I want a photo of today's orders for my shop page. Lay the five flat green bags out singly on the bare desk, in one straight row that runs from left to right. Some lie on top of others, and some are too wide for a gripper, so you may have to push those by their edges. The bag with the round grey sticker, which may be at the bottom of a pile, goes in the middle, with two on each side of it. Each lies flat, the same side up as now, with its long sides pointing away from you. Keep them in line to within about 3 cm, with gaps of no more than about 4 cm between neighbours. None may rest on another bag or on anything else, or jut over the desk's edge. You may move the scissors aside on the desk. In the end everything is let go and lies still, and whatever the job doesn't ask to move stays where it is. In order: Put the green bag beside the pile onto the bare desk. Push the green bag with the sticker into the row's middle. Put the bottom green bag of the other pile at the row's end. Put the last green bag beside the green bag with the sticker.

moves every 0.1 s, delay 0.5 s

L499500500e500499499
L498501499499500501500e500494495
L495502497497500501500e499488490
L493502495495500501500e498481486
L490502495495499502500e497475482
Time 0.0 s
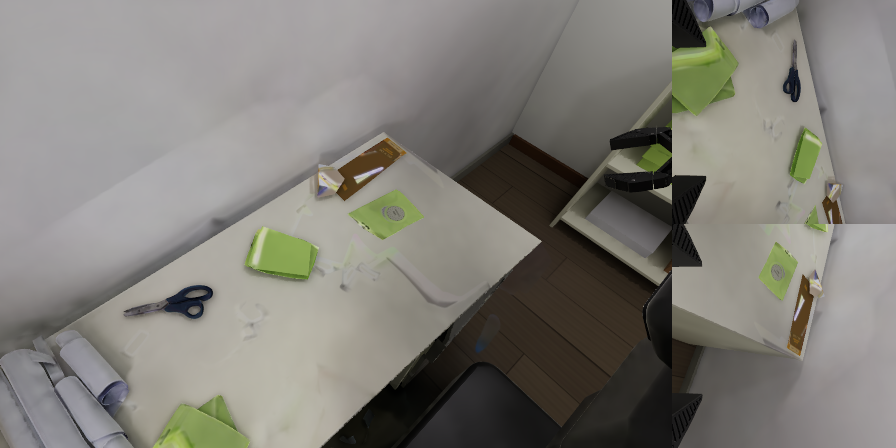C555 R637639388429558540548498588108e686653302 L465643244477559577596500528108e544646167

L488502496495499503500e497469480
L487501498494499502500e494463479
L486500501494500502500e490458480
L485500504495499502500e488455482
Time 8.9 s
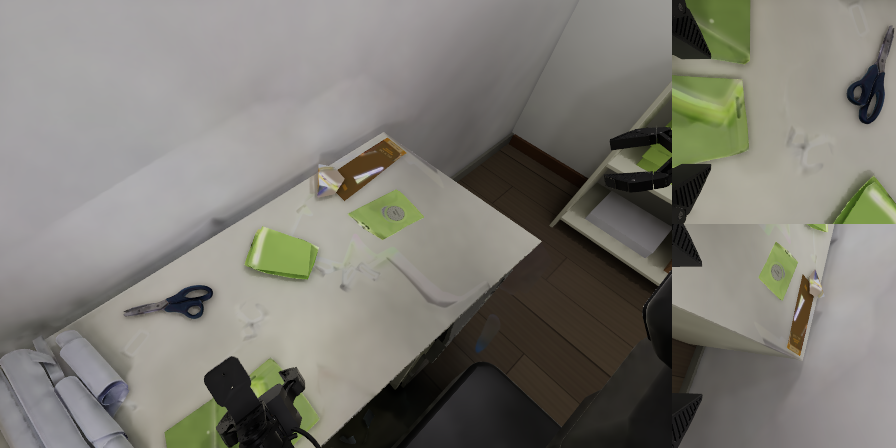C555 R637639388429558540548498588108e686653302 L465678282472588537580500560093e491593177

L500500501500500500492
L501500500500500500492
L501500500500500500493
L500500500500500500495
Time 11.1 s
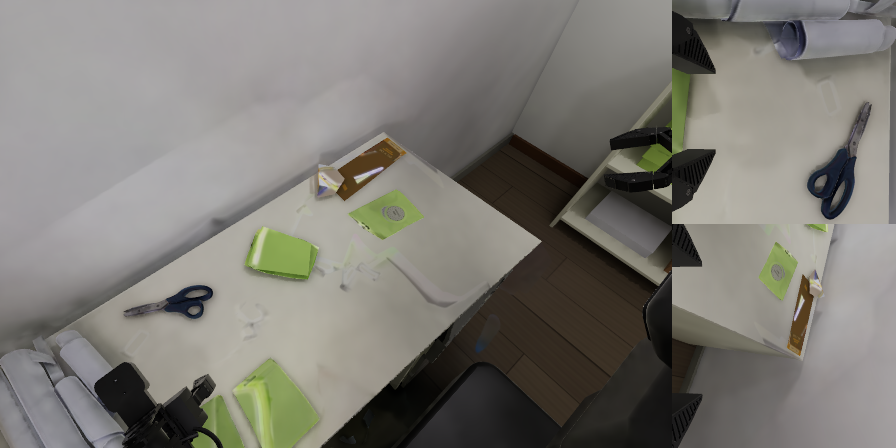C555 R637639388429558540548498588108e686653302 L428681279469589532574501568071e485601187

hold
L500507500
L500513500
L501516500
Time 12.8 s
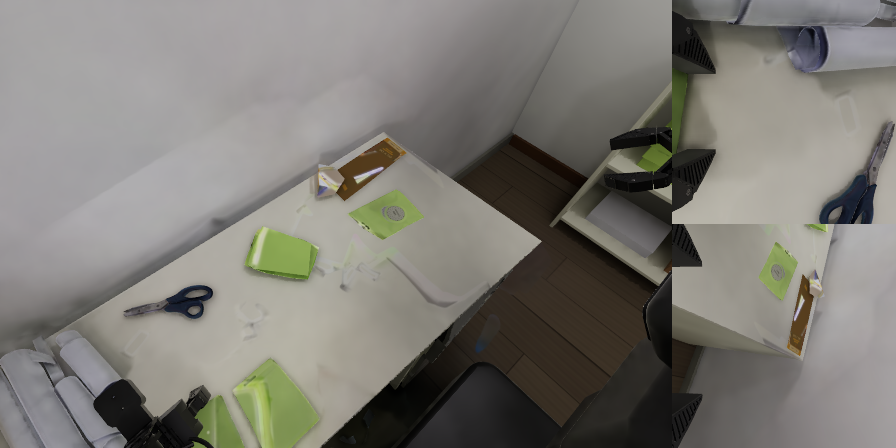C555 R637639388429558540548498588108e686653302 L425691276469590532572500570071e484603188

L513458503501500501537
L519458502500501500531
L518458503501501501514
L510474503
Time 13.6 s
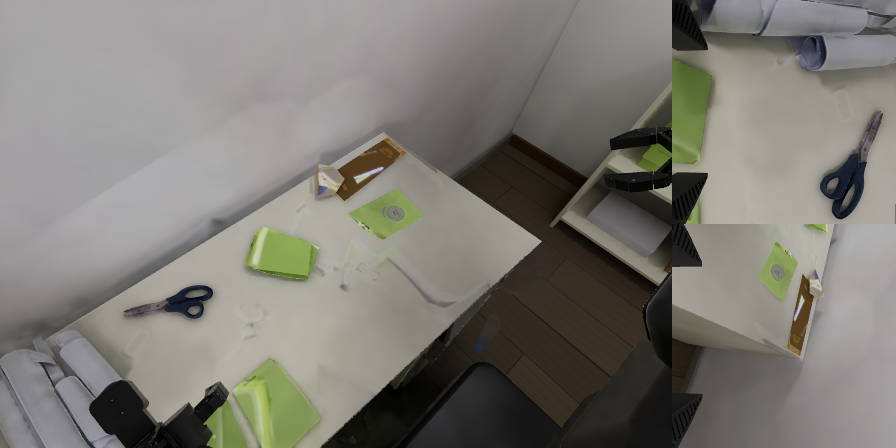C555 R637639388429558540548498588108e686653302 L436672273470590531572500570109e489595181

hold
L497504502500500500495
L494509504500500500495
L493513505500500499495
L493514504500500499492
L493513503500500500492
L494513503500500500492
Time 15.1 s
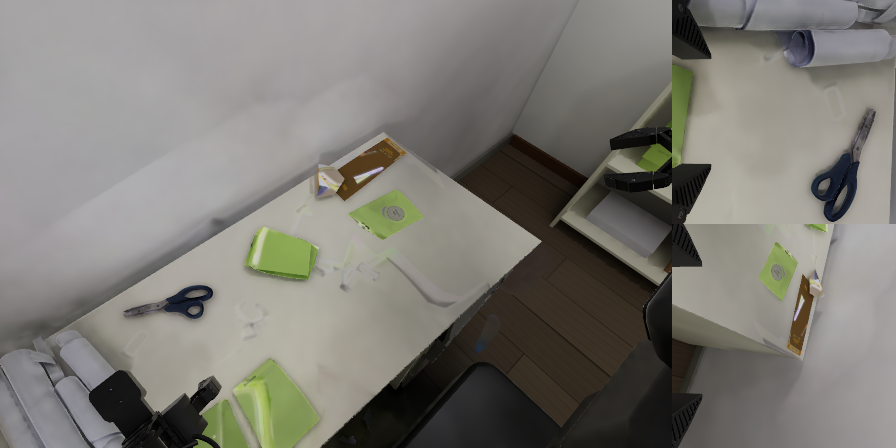C555 R637639388429558540548498588108e686653302 L430680277469590532573500569091e486599185

L503516499499500499492
L503514500500500499492
L501512500500500500492
L504509493499500500492
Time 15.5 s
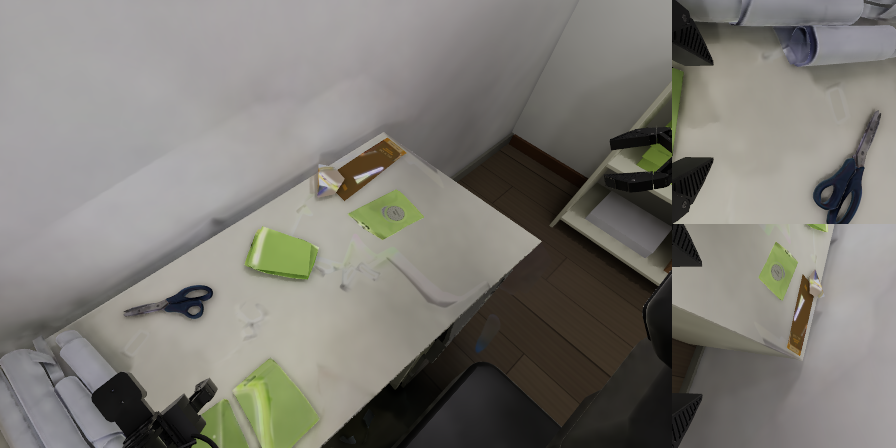C555 R637639388429558540548498588108e686653302 L428685277469590532573500569082e485601186

L507504489500500499492
L508501486500500499492
L508501486500500500493
L507502491500500500495
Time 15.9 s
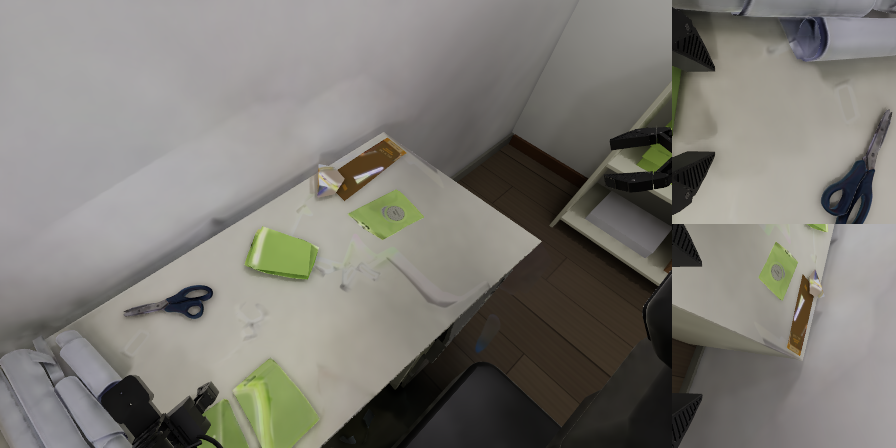C555 R637639388429558540548498588108e686653302 L429690277470590532573500569074e485602186

L504490496
L501476501
L504463505500500501540
L512460508500500501540
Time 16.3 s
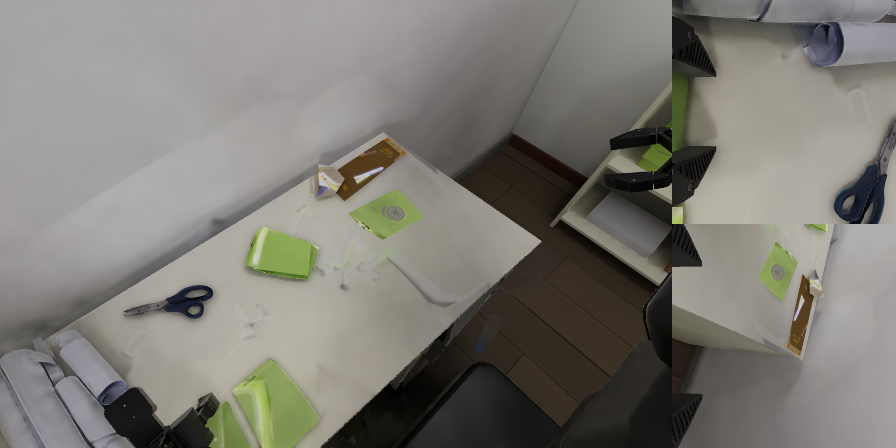C555 R637639388429558540548498588108e686653302 L431691273469590532573500569064e487600183

L518460510501501500539
L517461510501501500522
L508476506501500501510
L502490503
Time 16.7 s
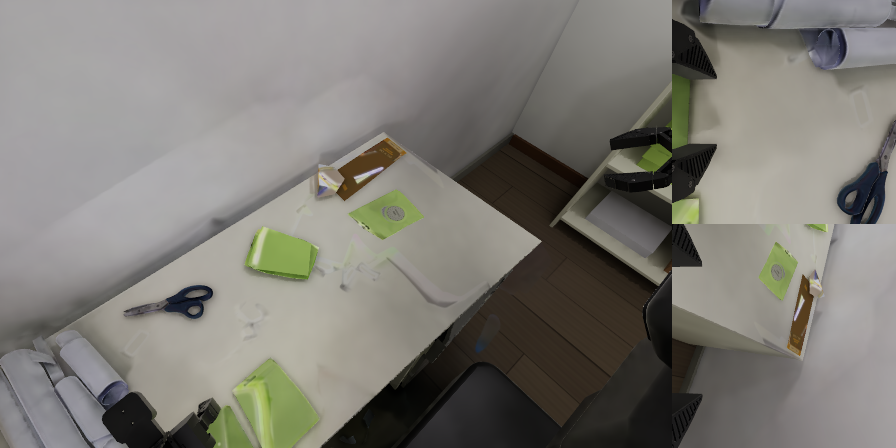C555 R637639388429558540548498588108e686653302 L433684272470590531572500569068e488597181

hold
hold
hold
hold
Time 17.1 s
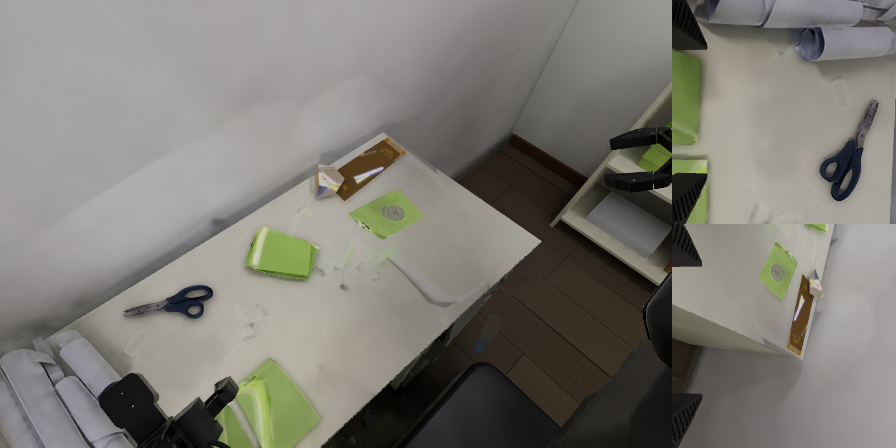C555 R637639388429558540548498588108e686653302 L439670275470590532573499569108e489594180

R499500501e499500501
R496501503500499501500e498502503
R492502507501498501500e495504505
R488503511502496502500e492505508
R482504514502495502500e489507512
R477505517503494503500e486508515
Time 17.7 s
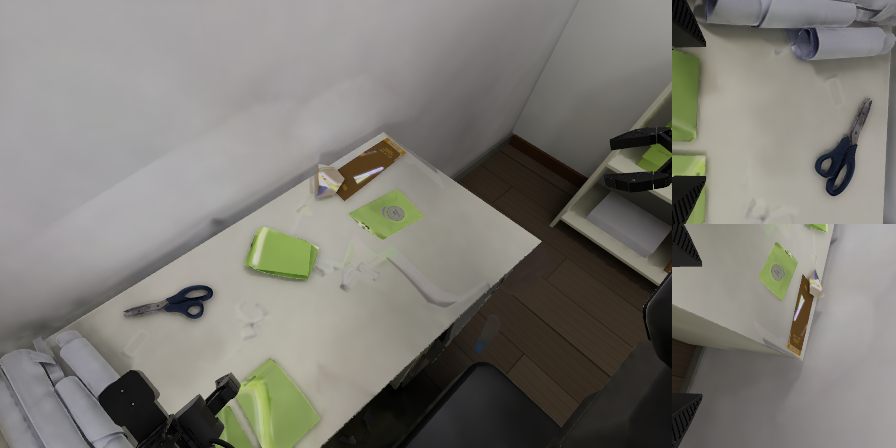C555 R637639388429558540548498588108e685653302 L439670275470590532572500569109e490594179

R471505519504493503500e483509517
R466507521504492503500e481509520
R459507522504490502500e479508523
R452506522505489502500e476508526
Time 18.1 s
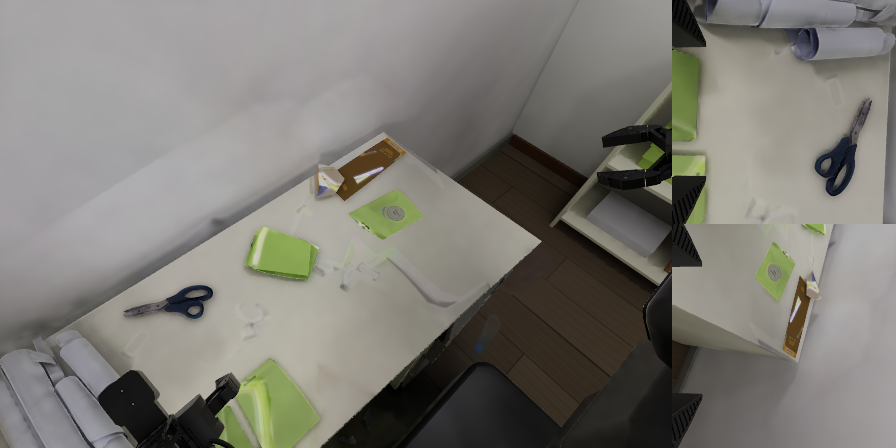C555 R634640391427556539545497589108e683655304 L439670275470590532572500569109e490593179

R445505522506488502500e474507527
R438505520507487501500e471505527
R432503518509486500500e470503529
R425501514510484500500e468501530
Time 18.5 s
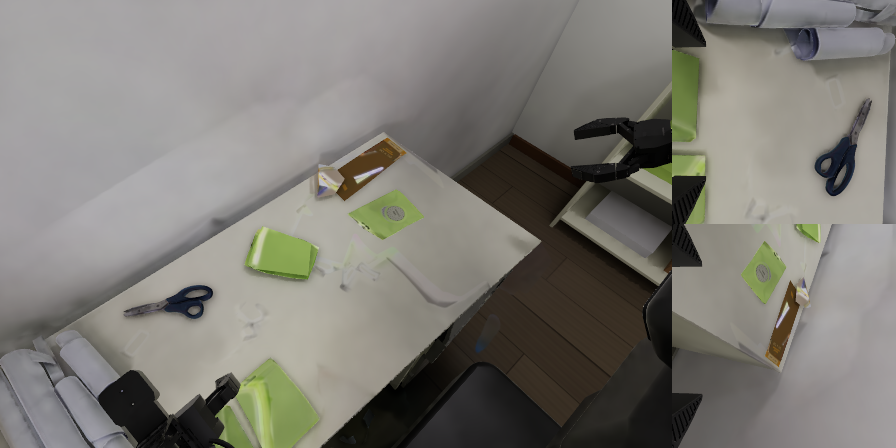C555 R622642399422552534536493593108e677658311 L439670275470590532572500569109e490593179

R420500509511483499500e467498531
R415499503513483497500e466496531
R412498497514482496500e465493531
R411497490516480495500e465490531
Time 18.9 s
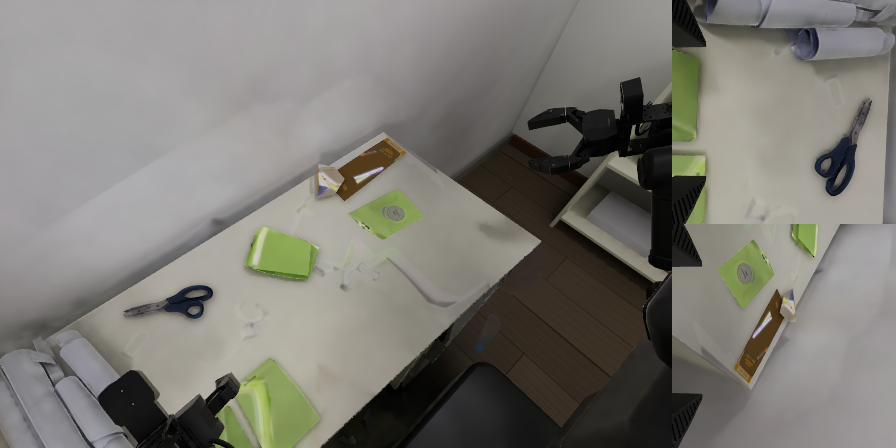C555 R600645408416548525520484597108e666660321 L439670275470590532572500569109e490593179

R413498484517480495500e465487530
R415499478519480494500e466484528
R419502473520479492500e467481528
R424505469522479491500e468478527
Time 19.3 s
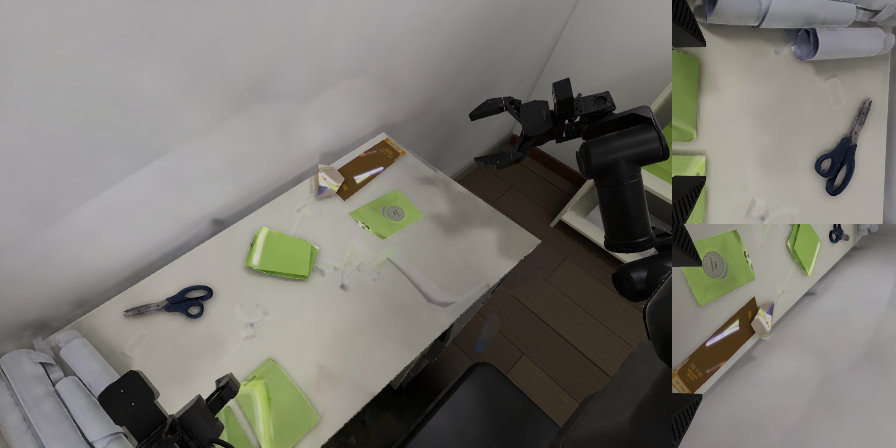C555 R569645412413548514497467594108e654659333 L439670275470590532572500569109e490593179

R431509467523479491500e469476525
R440515466523478490500e471475523
R450520469524479489500e473473522
R459524474524480488500e475472520
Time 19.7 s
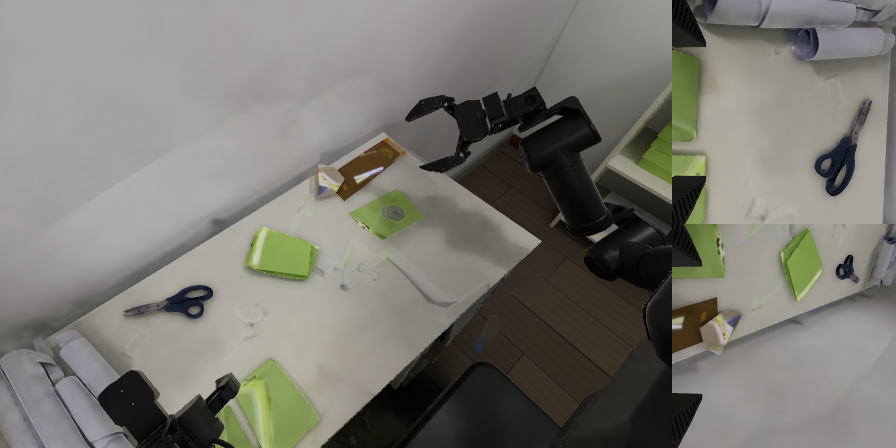C555 R530646403416554501465444575108e639653345 L439670275470590532572500569109e490593179

R469529478524480487500e477471518
R480532486524481486500e480470516
R490534494523483486500e483471515
R498535503522484485500e485471513
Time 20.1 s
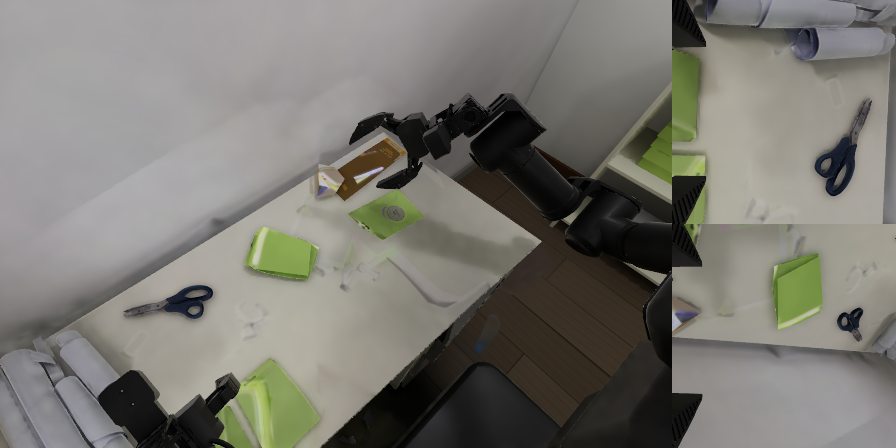C555 R506651390424565497439431539108e627644354 L439670275470590532572500569109e490593179

R507535511521485484500e486471512
R513531518520486485500e488472510
R519528525518488485500e491474509
R524525530517490485500e492475508
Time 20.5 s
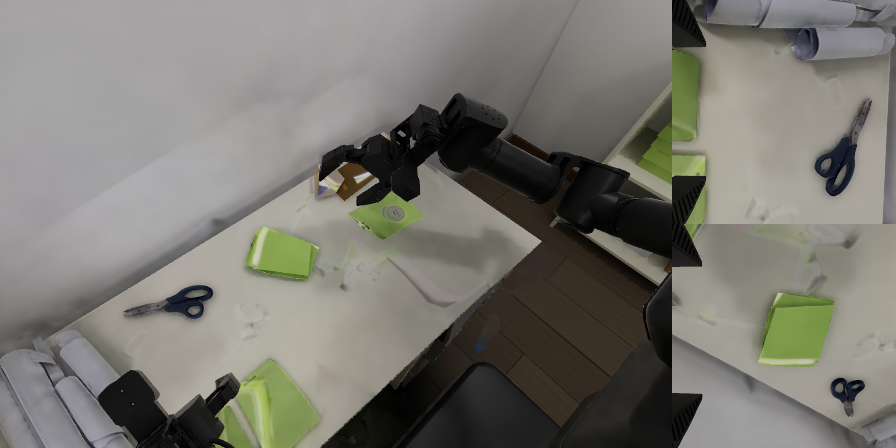C555 R496664383437578502422438498108e619633361 L439670275470590532572500569109e490593179

R527520533515492485500e494477507
R529515534514493486500e495479506
R529510534512494488500e497481505
R528507532510495489500e498484504
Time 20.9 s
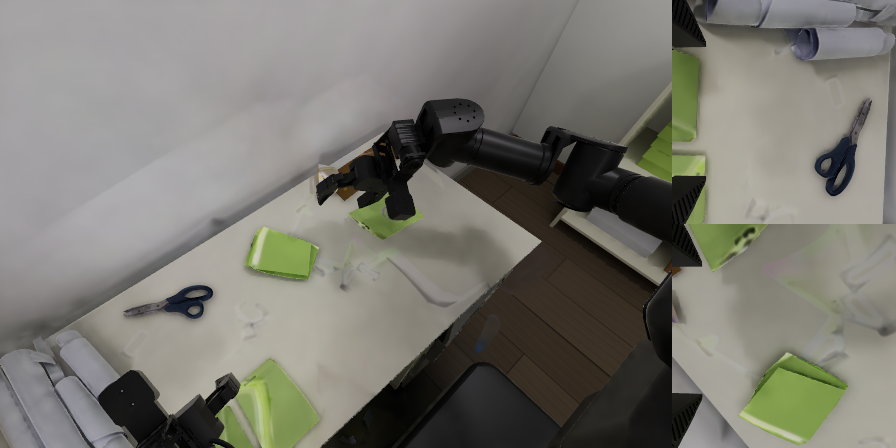C555 R501678388454588514415460467108e614622365 L439670275470590532572500569109e490593179

R525504529508497490500e498486503
R520502523506498493500e498489502
R514500517505498495500e499492502
R510500511503499496500e500495501
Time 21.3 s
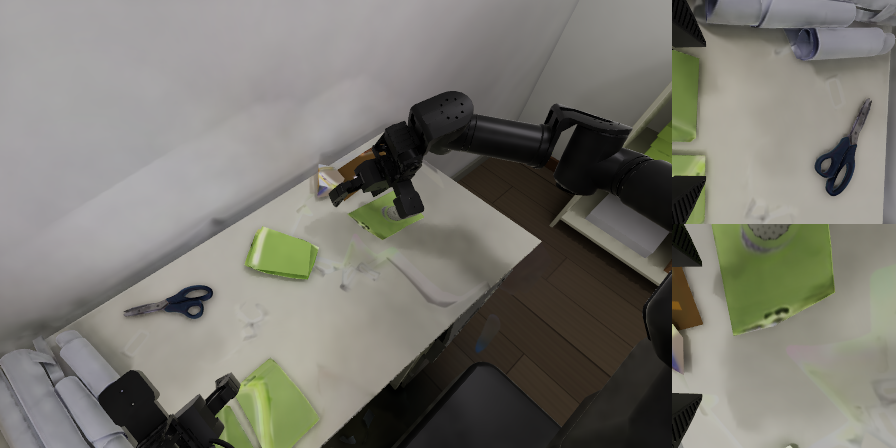C555 R511684399467591525414482453108e612615367 L439670275470590532572500569109e490593179

R504500505e499498500
hold
hold
hold
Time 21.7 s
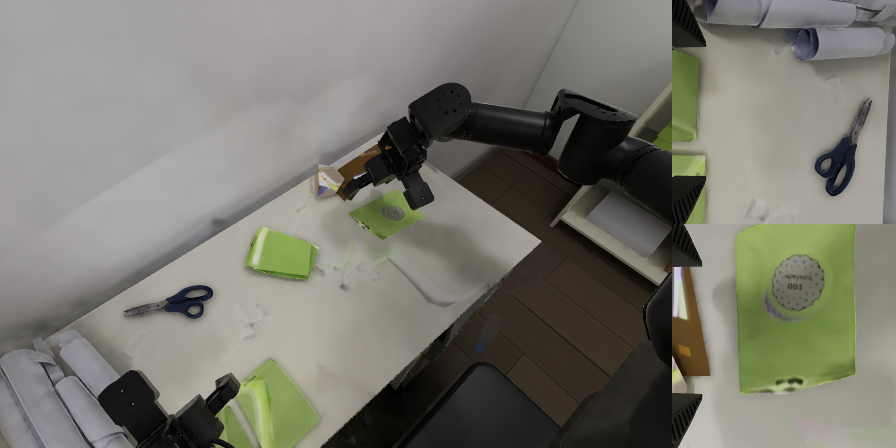C555 R520686409477592533415497448108e611610368 L439670275470590532572500569109e490593179

hold
R500506500
R501512500
R502516500
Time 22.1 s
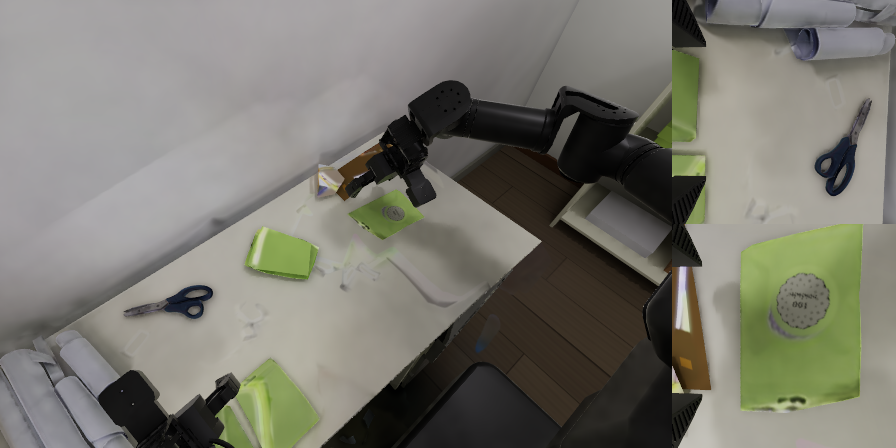C555 R521686411479592534415500447108e611609368 L439670275470590532572500569109e490593179

R502517500
R501517500
R501512499
R502511499
R501512499
R506510494499503500500
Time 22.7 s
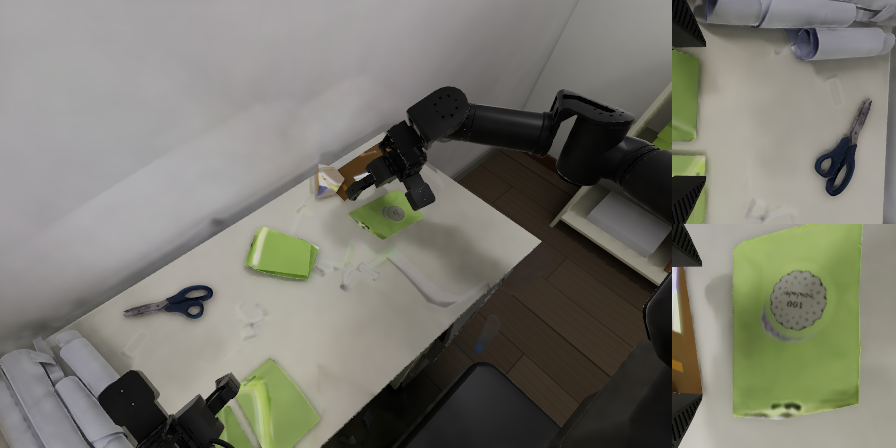C555 R521691411479591534415500447108e611611367 L439670275470590532572500569109e490593179

R510505490499506499500
R511502488498506499500
R509501488497505500500
R510501489498506500500
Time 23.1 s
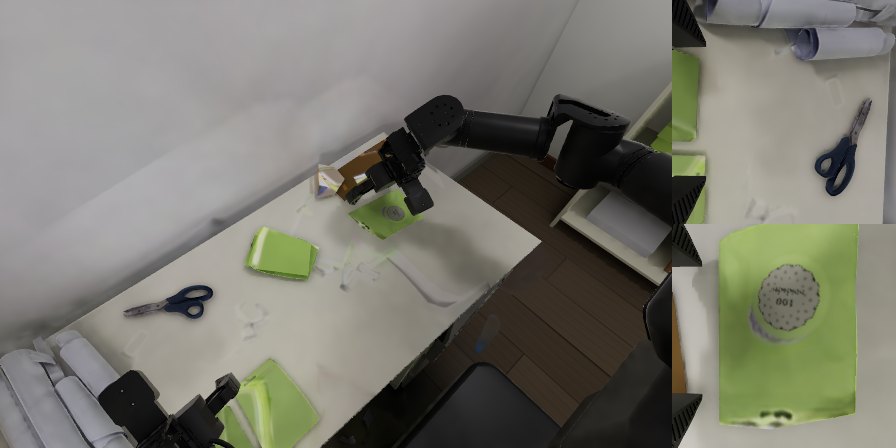C555 R522695411479591535415500447108e611613367 L439670275470590532572500569109e490593179

R511501489498507500500
R510502486497506500500
R510502488497506499500
R509501488498507499500
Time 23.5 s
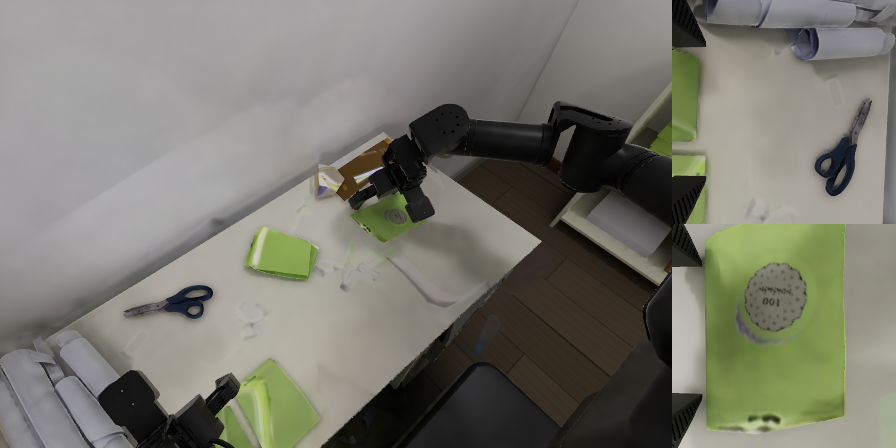C555 R525696408483592534411501454108e614615368 L439670275470590532572500569109e490593179

R509501487498507500500
R509501486497507500500
R508501491498505500500
R506501490498505500500
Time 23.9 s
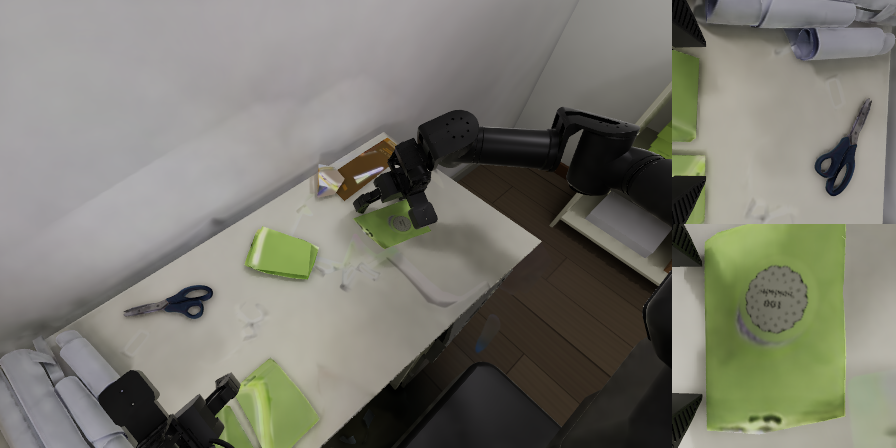C555 R529696404487593533408500462108e620618368 L439670275470590532572500569109e490593179

R508501488498506499500
R507501486497506500500
R507501486497507500500
R509501487497507500500
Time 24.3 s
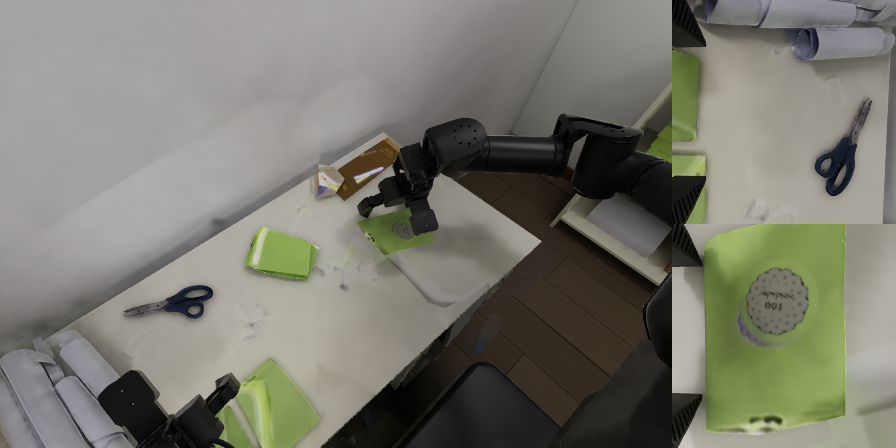C555 R533696399491594532404500471108e623621368 L439670275470590532572500569109e490593179

R506501489498505500500
R506501490498505500500
R505501487498506500500
R506501485497507500500e504498502
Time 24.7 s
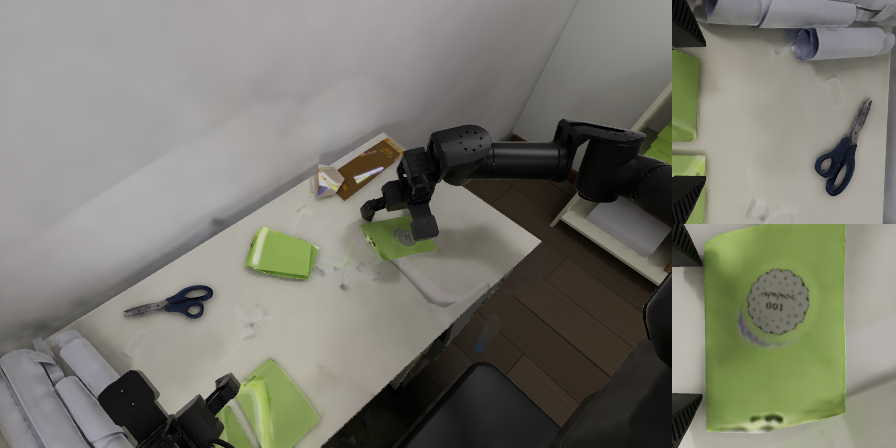C555 R536697394495595530402500481108e626623368 L439670275470590532572500569109e490593179

R506501484497507500500e504496502
R507500487498507500500
R505501490499504500500
R505502489499504499500
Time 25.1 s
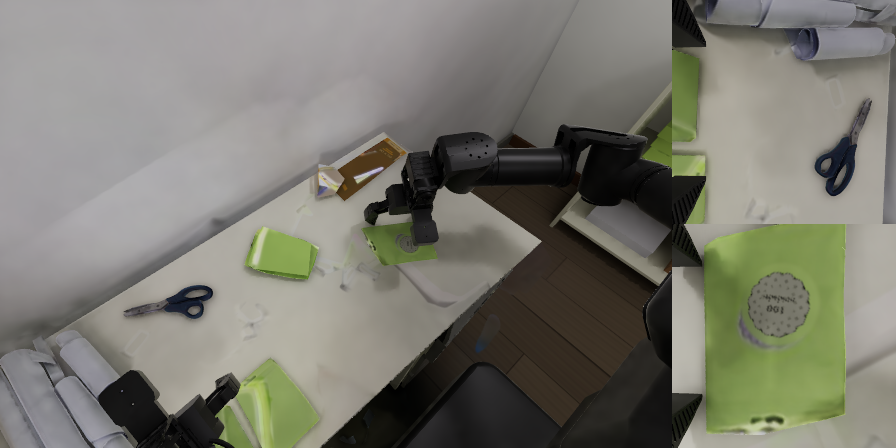C555 R539697390497596527401500489108e628625368 L439670275470590532572500569109e490593179

R505501487499506500500
R503501484498507500500e500497501
R504501483498507500500e499495502
R504499487499507500500
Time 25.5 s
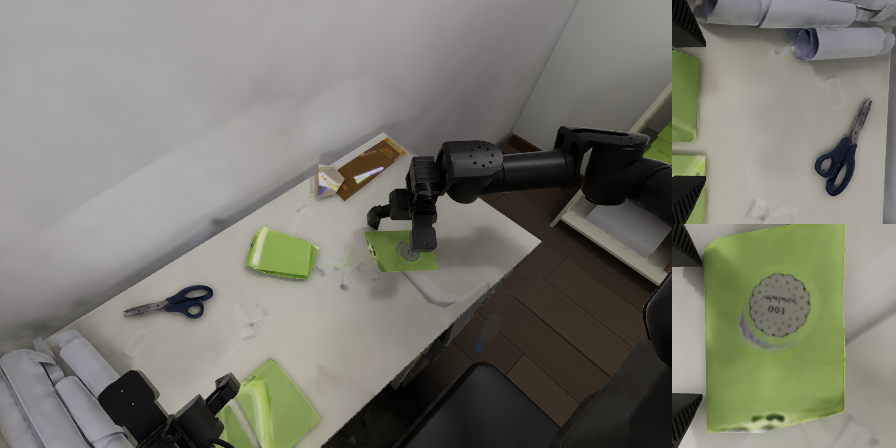C555 R541697384499597524400500498108e629625368 L439670275470590532572500569109e490593179

R504500490499504500500
R502501488499504500500
R502501486499506500500e497496502
R502501483498507500500e495494502
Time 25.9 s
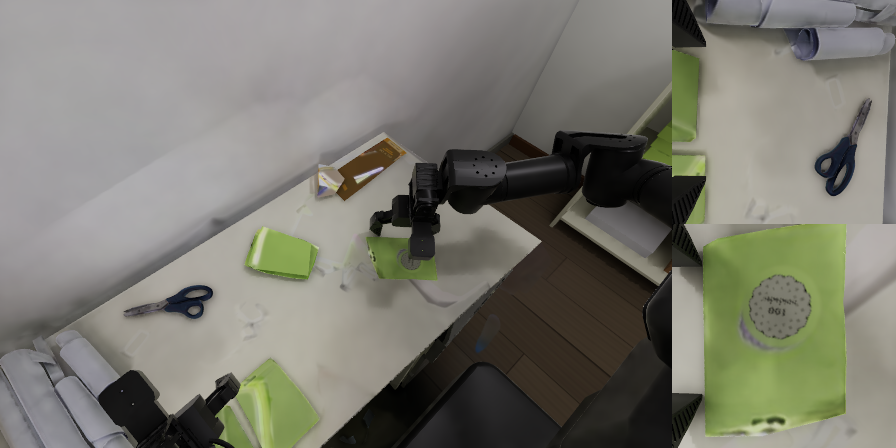C555 R542697380502597522400500507108e630626367 L439670275470590532572500569109e490593179

R502500485499506500500
R502500484499506501500
R501501487499504500500
R501502487498505500500e493492502
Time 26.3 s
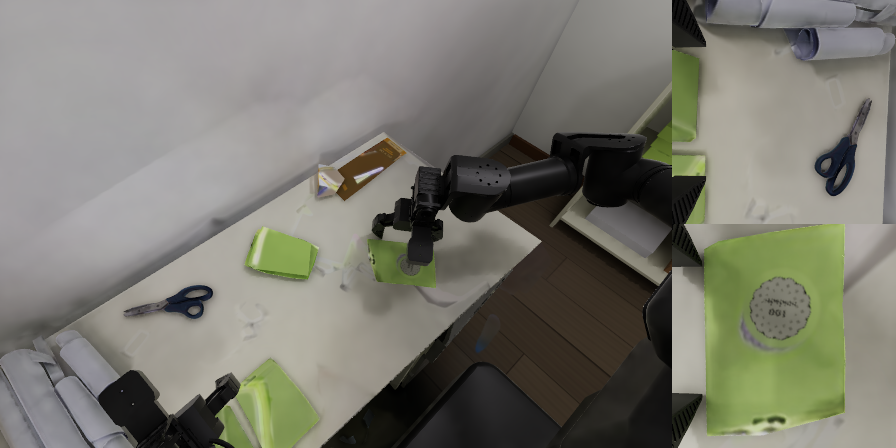C555 R544697375503598521401500515108e629625367 L439670275470590532572500569109e490593179

R500501486499506500500e491490503
R500498486500506500500
R500500484499506501500
R500501484498507501500
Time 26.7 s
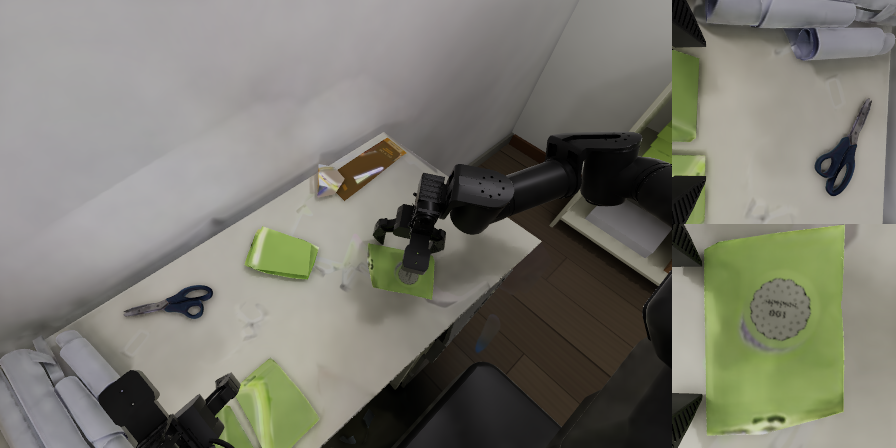C555 R544697370505598519403500524108e627625368 L439670275470590532572500569109e490593179

R501502487499504500500e491491502
R499501487499504500500e488488502
R498498489500505500500
R497499486499506501500
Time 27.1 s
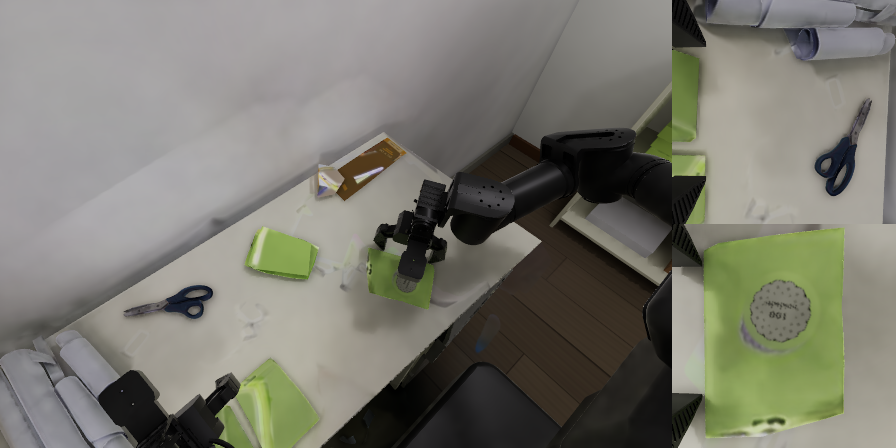C555 R544697364506598517406500533108e624623368 L439670275470590532572500569109e490593179

R498500486499506501500
R499501487499505500500e489492499
R500502488499504500500e488490500
R499498493500503500500
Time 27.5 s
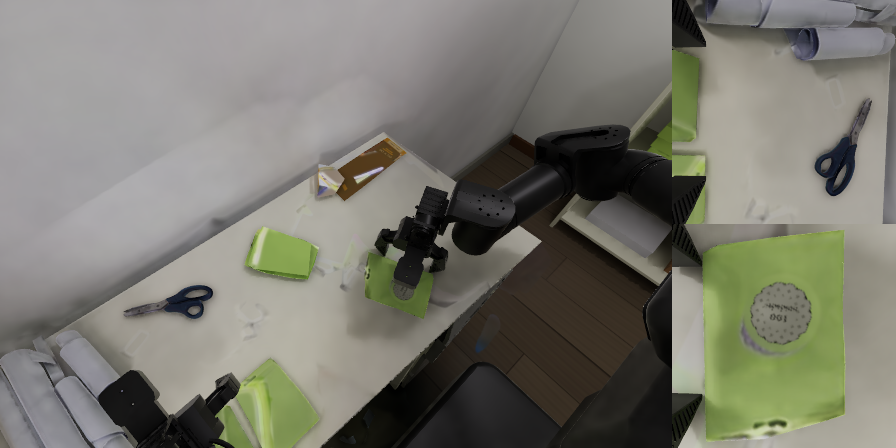C555 R544698359507599514409500541108e621621367 L439670275470590532572500569109e490593179

R500484498
R502470502
R500476505
R498490503e499488504
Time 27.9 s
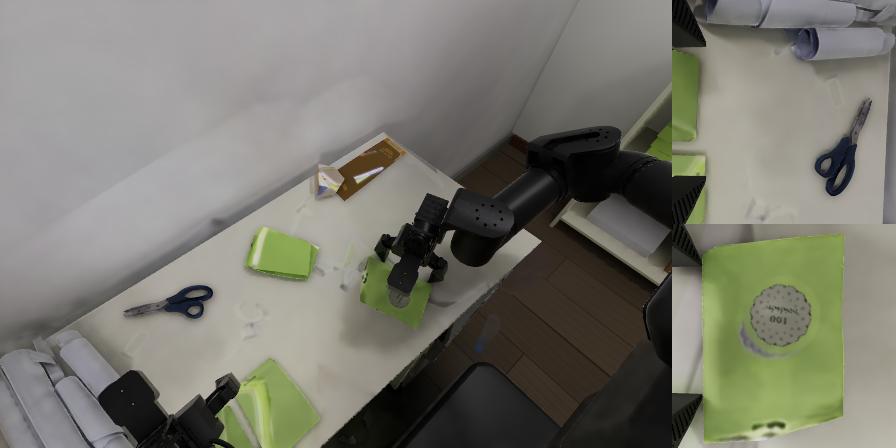C555 R543698354507599512413500549108e617620367 L439670275470590532572500569109e490593179

Re499493502
hold
hold
hold
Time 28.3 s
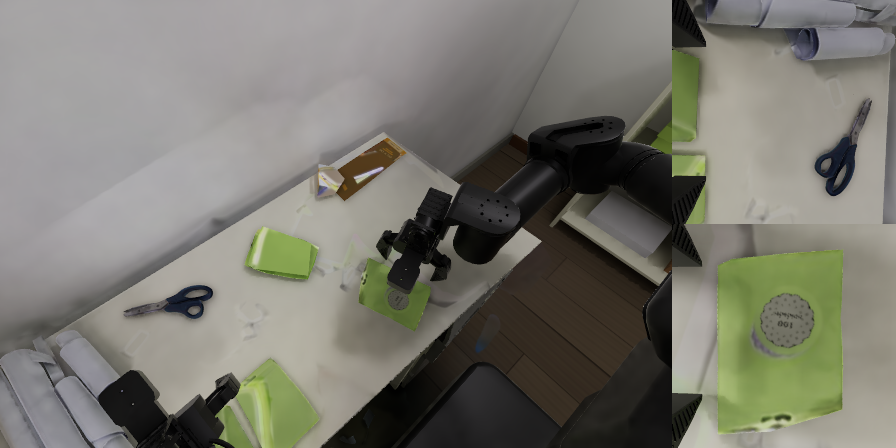C555 R544690354507599512413500550108e615616368 L439670275470590532572500569109e490593179

hold
hold
hold
hold
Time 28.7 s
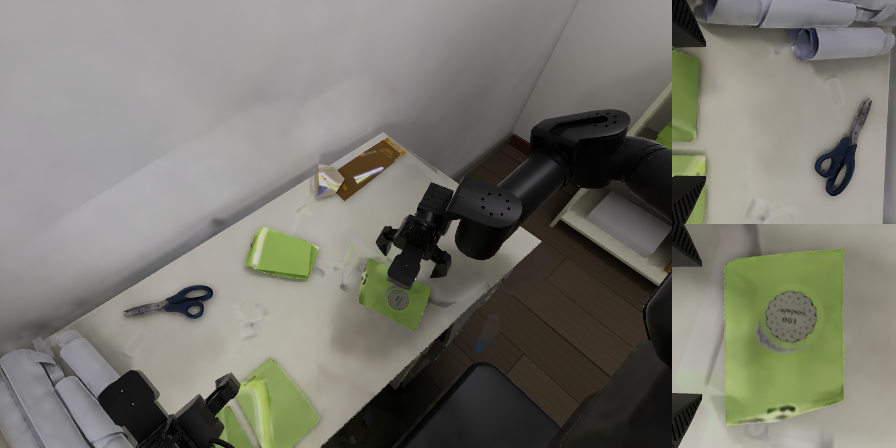C555 R544690354507599512413500550108e615614368 L439670275470590532572500569109e490593179

hold
R505496512501502499500e505494503
R520486544504509497500e516480510
R540470584506519495500e533462517
R558452609507529496500e548448518
R570437611505534499500e559444513
R575431596502535503500e564448505
R572436574500533506500e562459498
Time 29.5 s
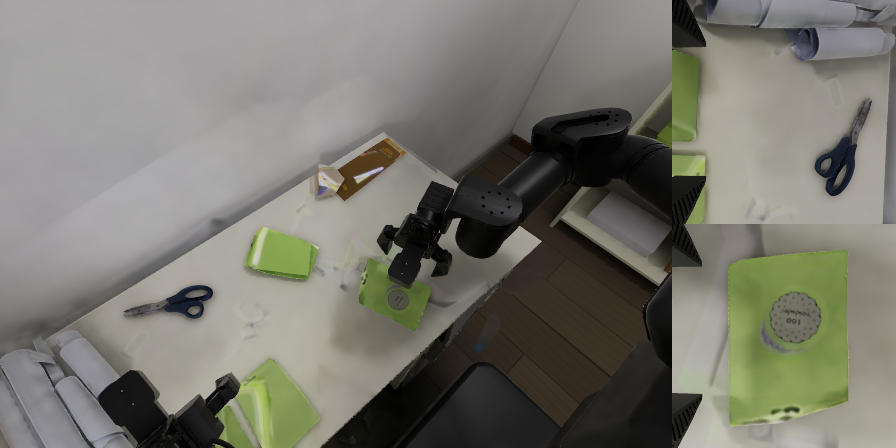C555 R547688359510599513416502553108e620609370 L439670275470590532572500569109e490593179

R558450550498526508500e551472494
R537469527498516506500e533485494
R515486512500507503500e514494497
R503497502
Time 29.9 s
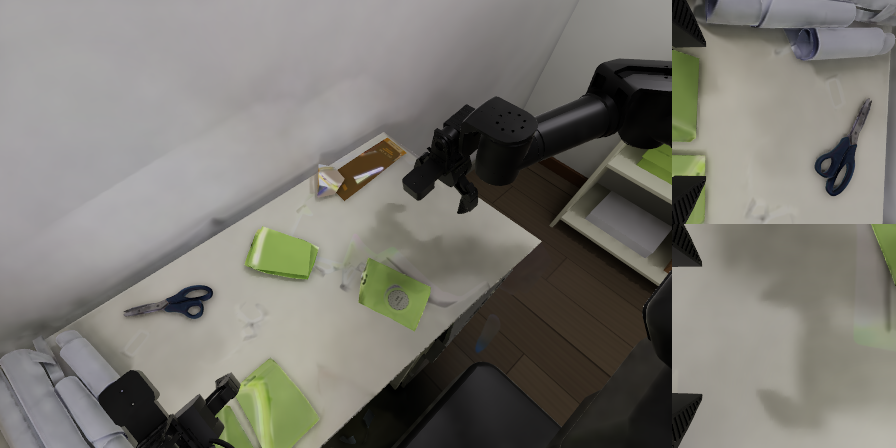C555 R570671395519597512441502581108e635594375 L439670275470590532572500569109e490593179

hold
hold
hold
L502502504500502500500e498503503
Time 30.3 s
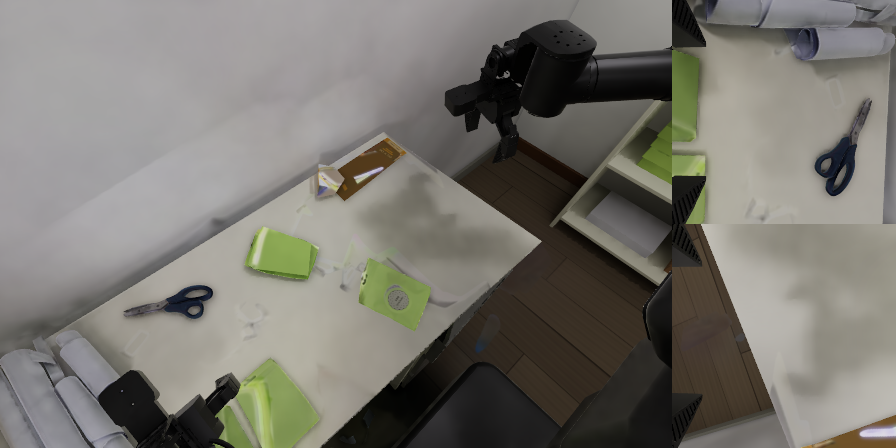C555 R589654412514599504468500595108e653583374 L439670275470590532572500569109e490593179

L508507515500505499500e494508508
L518514531502509497500e488516517
L528519546503513496500e484522525
L538521557503517495500e481526534
L549522568503520495500e480530544
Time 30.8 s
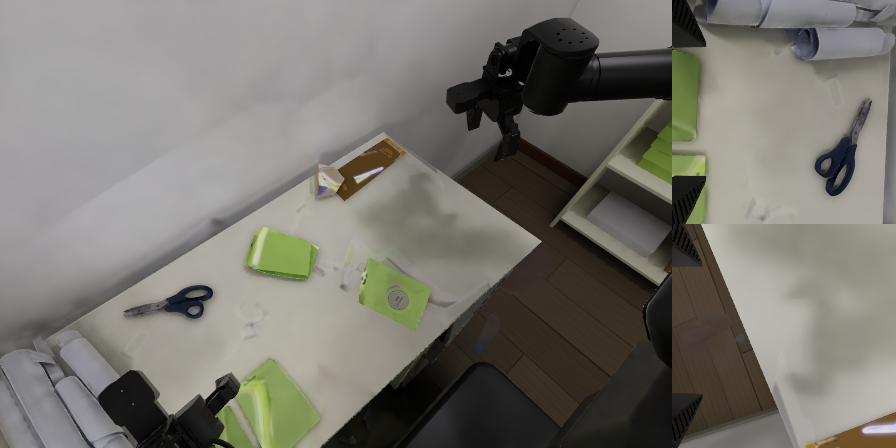C555 R590654412513599504469500595108e653583373 L439670275470590532573500568109e489595181

L559522573503523495500e482531552
L569520575503526496500e485530559
L576515574502527497500e489526565
L582512572502527498500e495522571
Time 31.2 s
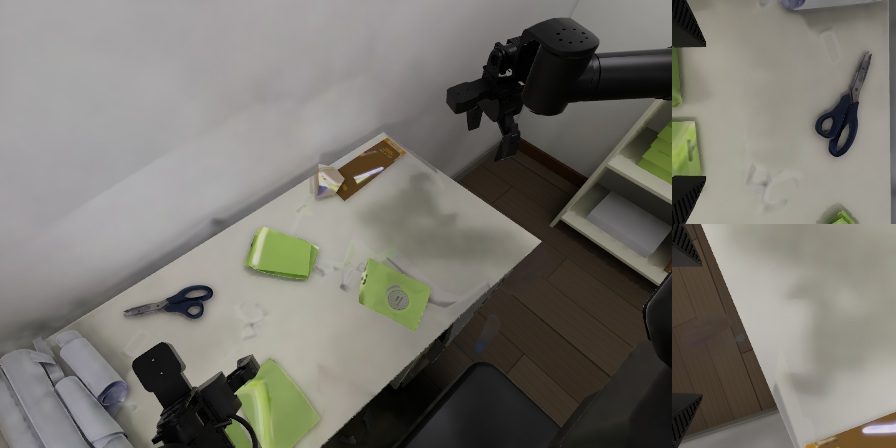C555 R590654412513599504469500595108e653583373 L447676289478590538582495557109e485600187

L586508566502528500500e501516573
L586505557501528502500e507511572
L584501549500527504500e512506571
L579499541500525505500e517502566
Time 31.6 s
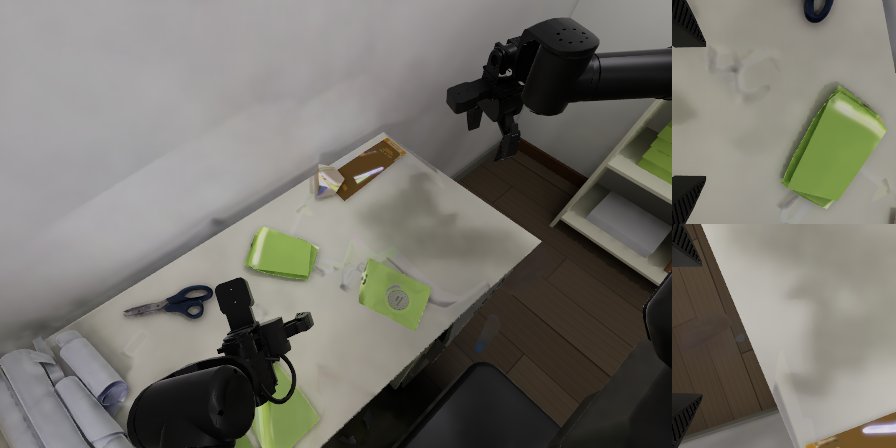C555 R590654412513599504469500595108e653583373 L476685322500589546597488522109e478613212

L571498532500522505500e520499558
L561498524500519505500e520497549
L549498517500516505500e519495539
L535498511500511505500e515496528
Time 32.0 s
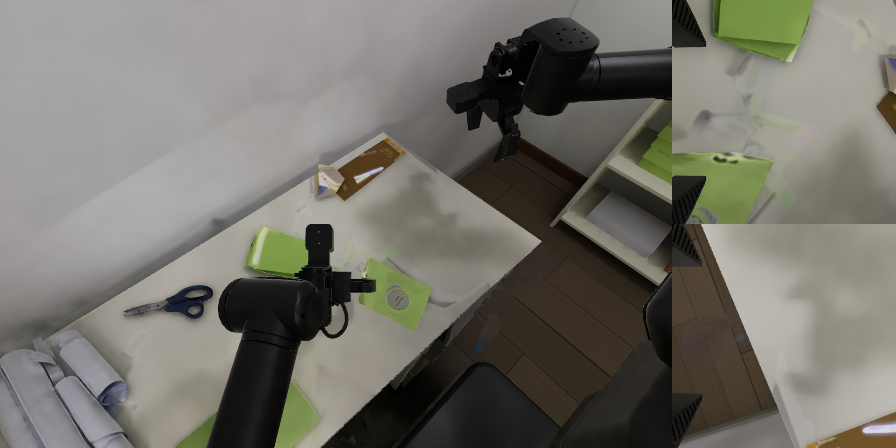C555 R590654412513599504469500595108e653583373 L507687344515588545599490487109e479618237

L520499506500506503500e509497517
L507500503e504499507
hold
hold
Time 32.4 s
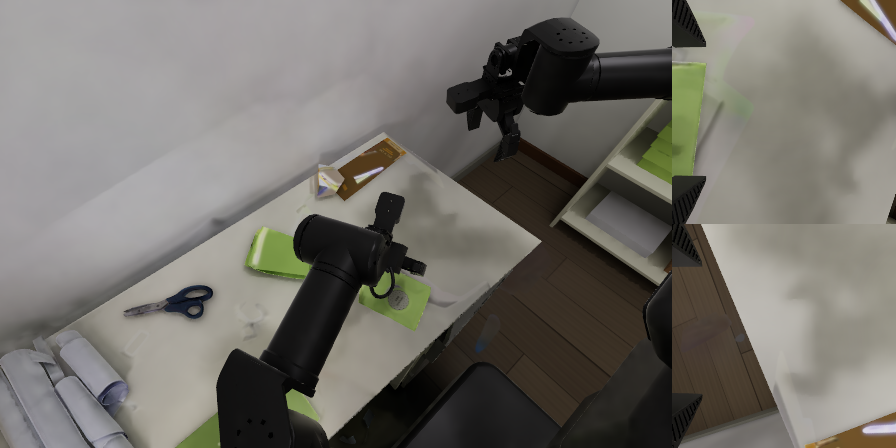C555 R590654412513599504469500595108e653583373 L536686357522589539590498456109e487618259

hold
hold
L501506500
L501512500
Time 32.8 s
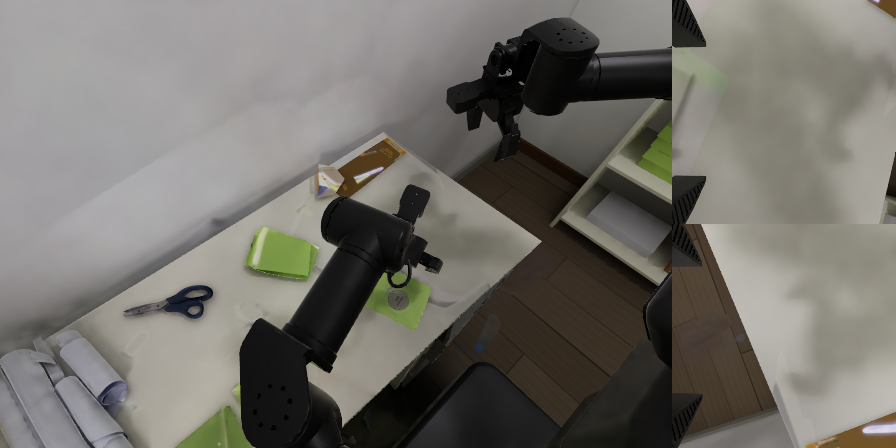C555 R590654412513599504469500595108e653583373 L541686358521590538587500451109e490618265

L501517499
L501518498
L501517498
L501512498
L500511498
L499512499
